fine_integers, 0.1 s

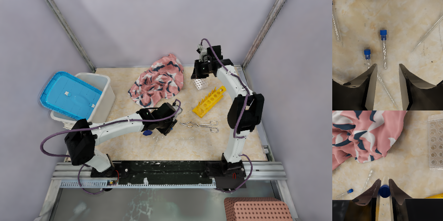R 496 -165 179, 56 45 -69, 33 -89 -32, 11. L 206 -2 85, 31 -39 -87, -72 -69 5, 32. Camera -107 -23 859, 48 3 -87, 0 -100 -3
49650,-16514,17918,-25379,-2861,-9228,1103,20610,-215,8498,25959,-10965,6641,3199

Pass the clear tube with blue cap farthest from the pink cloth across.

53814,-20131,15106,-26286,-3535,-10306,0,20474,-128,7227,26318,-10732,6618,3276
